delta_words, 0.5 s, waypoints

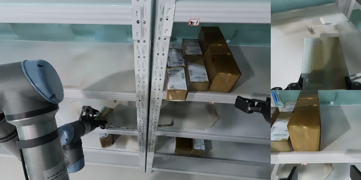R 369 426 328, 9 57 81, 99 0 -11, 87. L -218 801 492, 27 71 66, 93 0 -38, 63. Camera 530, -2 75 66, 100 3 0

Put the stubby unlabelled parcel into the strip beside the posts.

R tipaway 0 open 1 L right 118 up 93 near 108 tipnear 4 ccw 8 tipleft 2 close 40
